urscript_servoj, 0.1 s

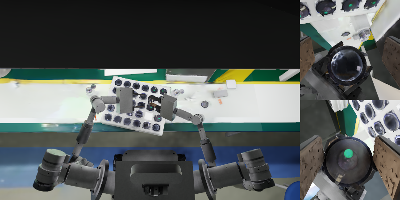R joints 95 -114 -93 -101 55 51 58, 412 0 199, 49 82 -31, -52 -1 -85, 47. L joints 69 115 -82 -107 -43 78 -117, 413 61 196, 18 -82 -54, 95 0 31, 65. Camera 13 31 1369, 32 -2 -95, 0 -100 2
servoj([1.6649, -1.9900, -1.6296, -1.7637, 0.9683, 0.8856, 1.0046]) # right
rq_move(100) # right
servoj([1.2060, 2.0002, -1.4303, -1.8628, -0.7421, 1.3691, -2.0409]) # left
rq_move(44) # left

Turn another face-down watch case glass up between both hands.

servoj([1.6714, -1.9897, -1.6236, -1.7589, 0.9724, 0.8959, 1.0098]) # right
rq_move(141) # right
servoj([1.2051, 2.0009, -1.4254, -1.8661, -0.7340, 1.3701, -2.0467]) # left
rq_move(47) # left
